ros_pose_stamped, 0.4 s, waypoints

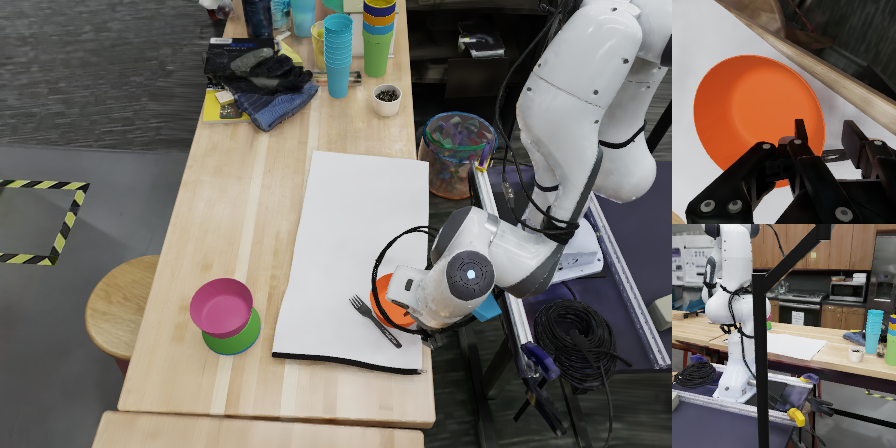R 329 213 49, 8 -28 -96, -33 90 -29, 36. Camera 515 693 1012, -4 -60 -80, -100 7 0
pose: {position: {x: 0.3291, y: 0.2133, z: 0.0495}, orientation: {x: -0.171, y: 0.974, z: -0.148, w: 0.014}}
gripper: {position: 0.0356}

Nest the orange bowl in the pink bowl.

pose: {position: {x: 0.3289, y: 0.2122, z: 0.0473}, orientation: {x: -0.167, y: 0.976, z: -0.138, w: 0.024}}
gripper: {position: 0.0357}
